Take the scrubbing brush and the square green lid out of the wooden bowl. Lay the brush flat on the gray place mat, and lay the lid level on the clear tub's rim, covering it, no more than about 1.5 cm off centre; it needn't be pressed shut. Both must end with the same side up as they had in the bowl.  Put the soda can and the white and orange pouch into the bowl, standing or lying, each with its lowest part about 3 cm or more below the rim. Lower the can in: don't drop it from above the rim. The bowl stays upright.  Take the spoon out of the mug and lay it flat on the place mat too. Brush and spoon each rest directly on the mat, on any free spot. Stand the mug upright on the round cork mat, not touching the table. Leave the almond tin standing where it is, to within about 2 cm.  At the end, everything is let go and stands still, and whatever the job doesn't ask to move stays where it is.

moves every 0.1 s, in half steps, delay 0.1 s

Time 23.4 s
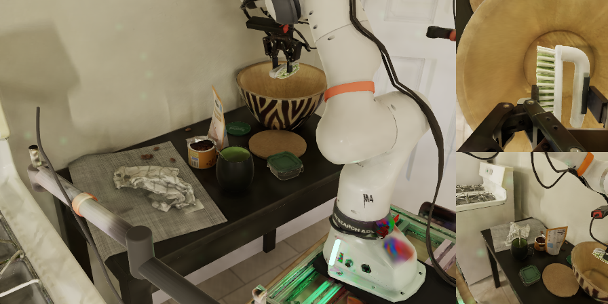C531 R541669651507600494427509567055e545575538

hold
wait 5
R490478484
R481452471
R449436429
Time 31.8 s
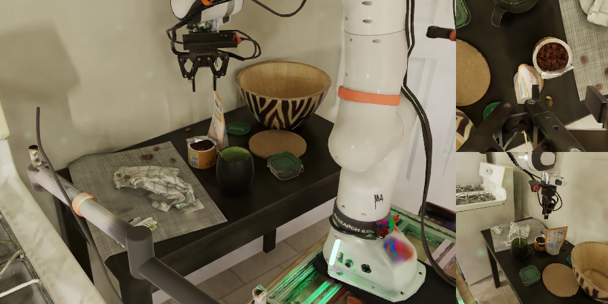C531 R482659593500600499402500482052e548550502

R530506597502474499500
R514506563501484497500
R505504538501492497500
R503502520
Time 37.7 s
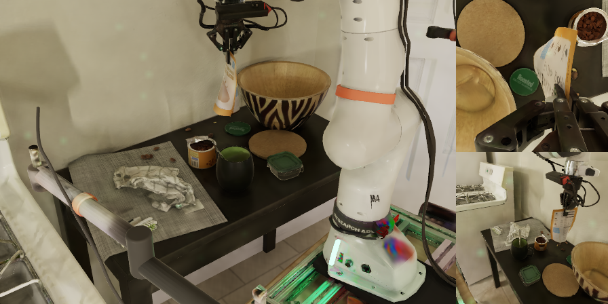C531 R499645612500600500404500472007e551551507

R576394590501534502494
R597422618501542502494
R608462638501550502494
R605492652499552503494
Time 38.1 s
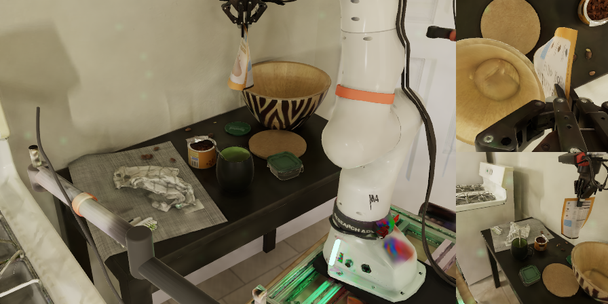C531 R514628626501600502400501493007e552553512

R598516656497554503494
R593528660497552503494
R577558647497546503494
R565584634497540503494
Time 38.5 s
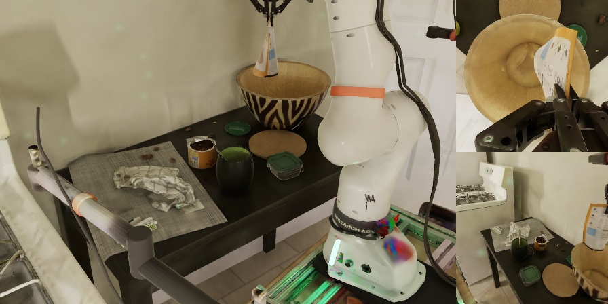C531 R531629643502600501402501517007e550560523

R536620595499526503494
R512646564499516504494
R493652541502508506494
R486646526503504508494
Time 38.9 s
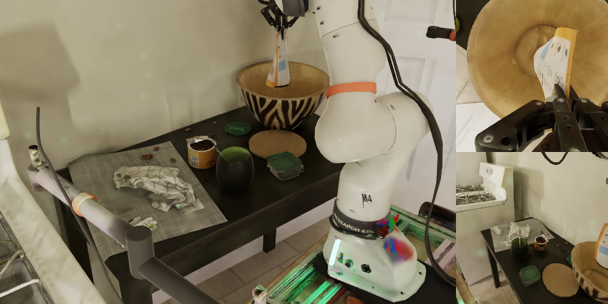C531 R539649656504600499405504531007e549572537

R486630515503502508494
R486616509503502509494
R487590505503500509494
R487570505503500509494
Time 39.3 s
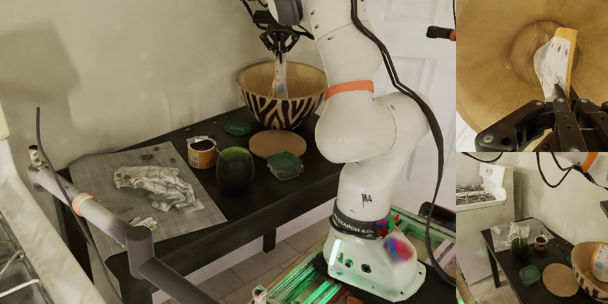C531 R539668657505600499405505532007e547577540

R487548505503500509494
R487534505504500511494
R487522507504500511494
R487514507504500511494
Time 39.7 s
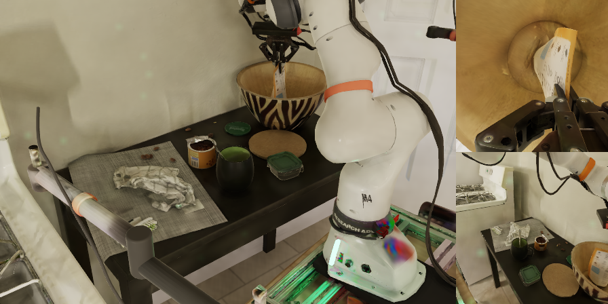C531 R539674657505600499405505532007e546579541

R487510507503500509494
R487510507501498510494
R487508507501498510534
R487508507501498510534
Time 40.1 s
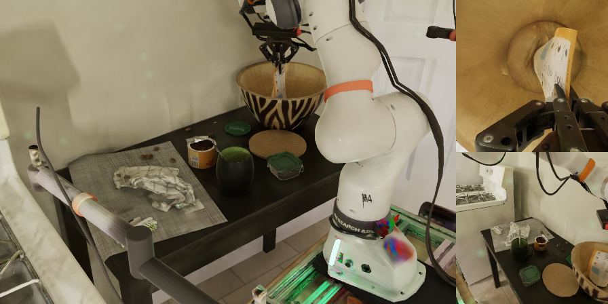C531 R538674657504600499405504532007e546579541

R492508507503498508532
R498508505502498506522
R501508502501498504512
R502504499
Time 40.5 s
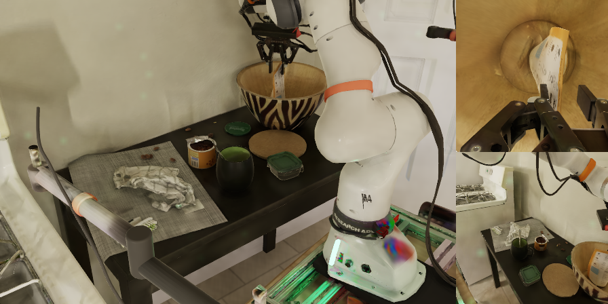C531 R537674658501600500405501532039e546579541

hold
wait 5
R499470498
R501442497
R519416487500496500500
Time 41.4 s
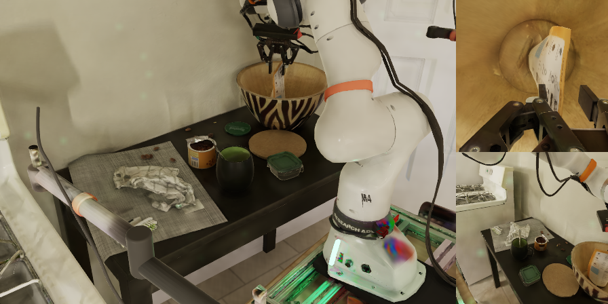C531 R537673658500600501405499531041e547577540

R537398472497490499500
R585412440495476498512
R624434413494464496512
R652470389494456496519
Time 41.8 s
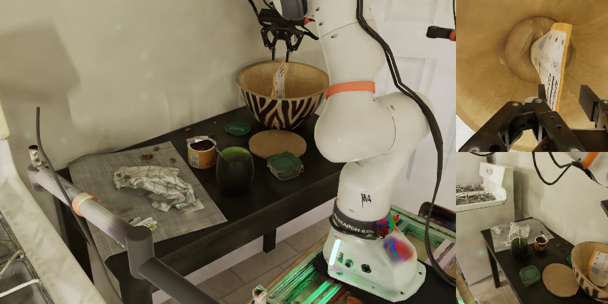C531 R542662657498600502403498524047e550572537

R660496375494452496510
R658520372497450497517
R652536372499448496509
R647544376501448496517
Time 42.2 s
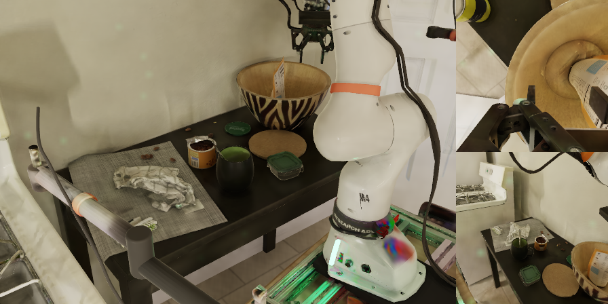C531 R568662641498600500400498498071e560560527

R643548382501450496508
R630542393501454497513
R617536405501458497505
R590522426501466497508
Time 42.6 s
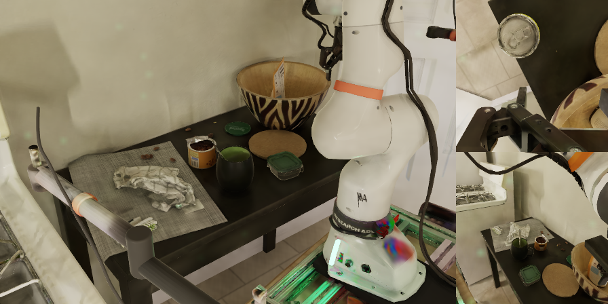C531 R586670628498600500403498477082e566555521

R571514443501474496500
R543502466501484496500
R525496481501490496500
R516492492501494496500
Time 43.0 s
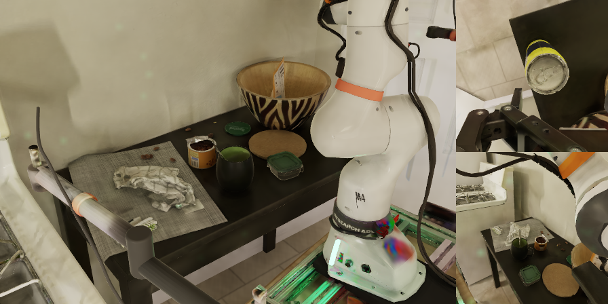C531 R595674619498600499406498465088e569553517

R513490495501496496500
R514490497
R514490497
R514492497
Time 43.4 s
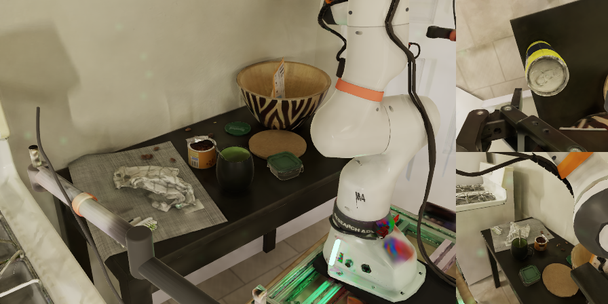C531 R596673619498600500407498463088e570553517

R509494497
R506496498
hold
hold
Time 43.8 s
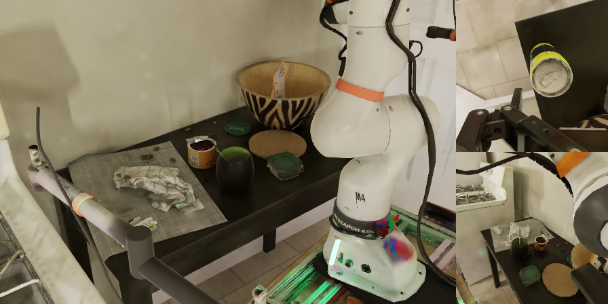C531 R597672619499600500407499463088e570552516

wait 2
R504526501
R511552502
R513576502
R514596504
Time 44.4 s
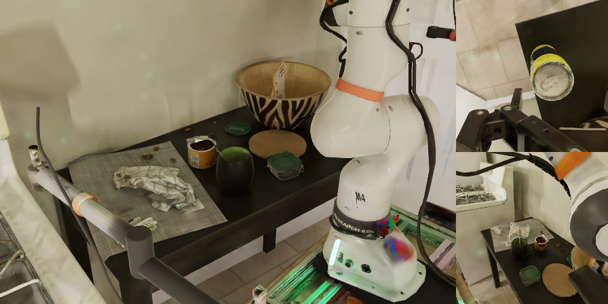C531 R598676618500600500407500463088e569553517

R508590506
R505578509
R501558510
R498542511
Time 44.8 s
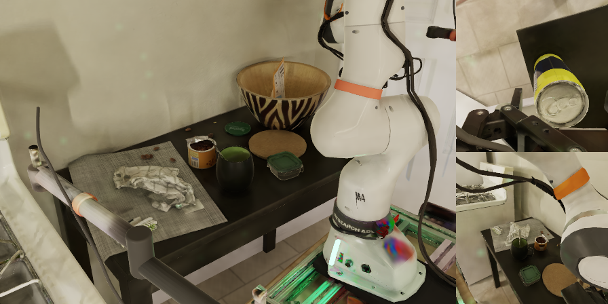C531 R600687617502600499407502463088e568556522

R498528511
R496520512
R496514512
R496514512
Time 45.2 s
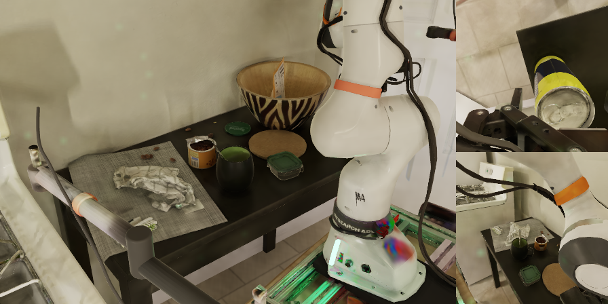C531 R600689617502600499407502463088e568557524

R496514512502500506460
R496512512502500506460
R500512511501500504460
R501510510501500502460
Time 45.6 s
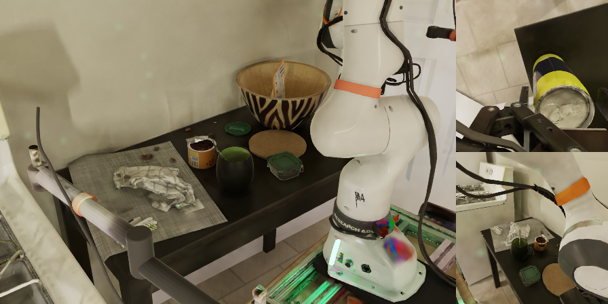C531 R599690617500600500407500463064e568557524

R501476508500500500466
R498444507500500500473
R489390512500500500473
R479340512498500501473
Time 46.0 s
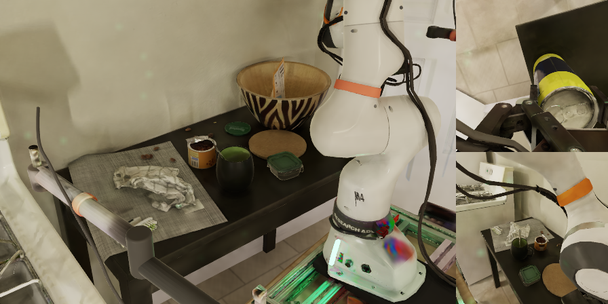C531 R599688619500600501407500463058e569557524

R472316510
R467312508
R472346499497504497490
R480382492496506495490
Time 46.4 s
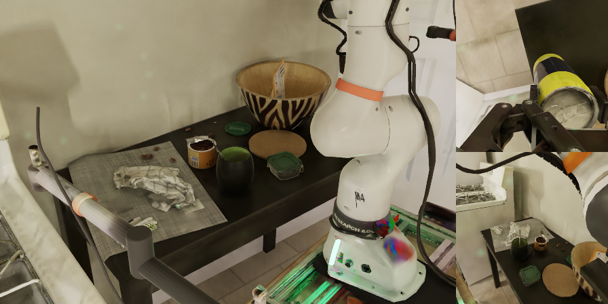C531 R594664624497600502408498461058e570553516

R493428486495506493490
R502458482495504493490
R506474481494504494490
R508478480494504494490
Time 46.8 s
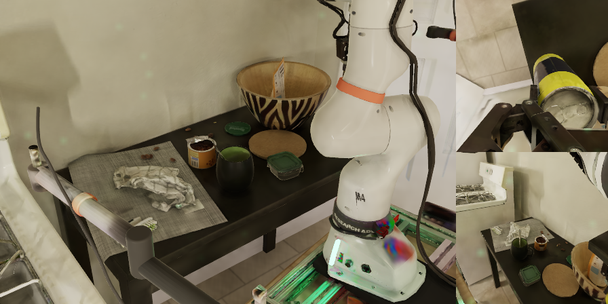C531 R592658625497600502408498462058e570551513

R509476482495504493490
R507476485495504493490
R504476486496504495490
R500480489
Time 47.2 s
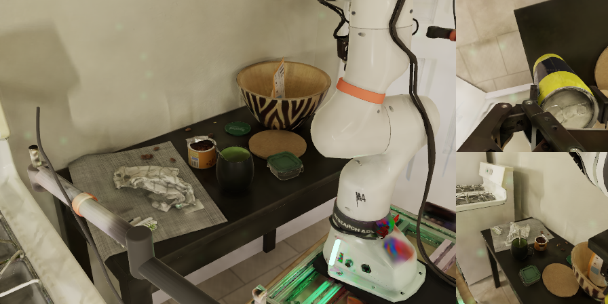C531 R593657623500600500407500463058e570551512

R500486494
R501494496
hold
R500504500
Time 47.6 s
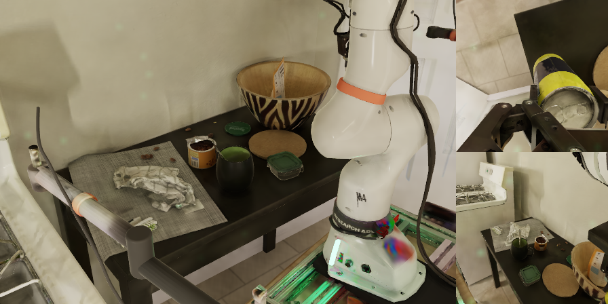C531 R593654622500600500407500464058e570550511

R498506501
R498506501
R498506501
R500506500
R500506500
R501504502
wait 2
